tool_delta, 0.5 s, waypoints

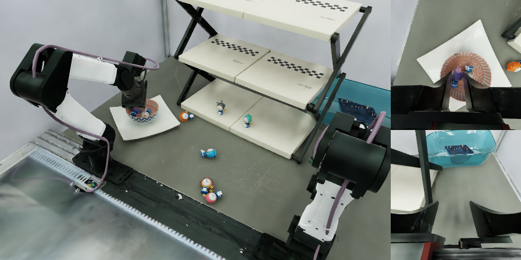R 412 623 603, 49 23 84, 85 9 -52, 86. L -209 643 873, 2 76 65, 100 1 -5, 28. Camera 700, 0 65 76, 100 0 0

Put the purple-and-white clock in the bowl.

R500500500500500500500 L499501504500501499515
